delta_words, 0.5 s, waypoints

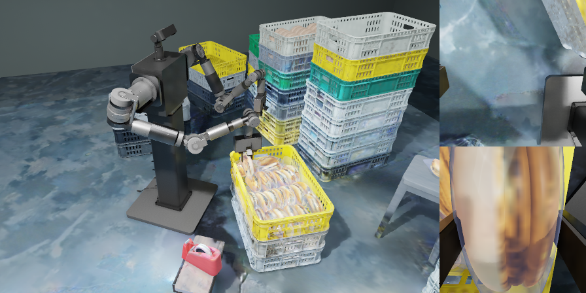R 154 1120 1510, 2 100 4, -98 3 -20, 47. L 263 1072 1913, 2 100 -4, -35 -3 -94, 80. Camera 1618, 0 56 83, 100 0 0

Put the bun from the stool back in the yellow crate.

R left 4 down 103 away 4 tipleft 1 close 3 L right 0 tipaway 0
